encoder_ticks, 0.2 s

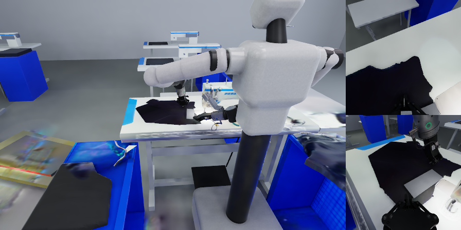R joints 35 8 -102 -90 52 4 -49, 299 235 32, 62 65 -43, 72 -69 0, 0. L joints -52 58 77 -86 -76 42 5, 503 276 14, 41 -20 -89, -42 -91 0, 0. Camera -759 459 645, 87 -7 -48, -8 -100 0
2449,2134,887,1020,2643,2097,1492,0,1452,2704,2921,1066,1180,2525,2101,0

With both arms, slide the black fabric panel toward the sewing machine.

2449,2144,887,1015,2640,2095,1500,0,1453,2705,2921,1067,1179,2527,2103,0
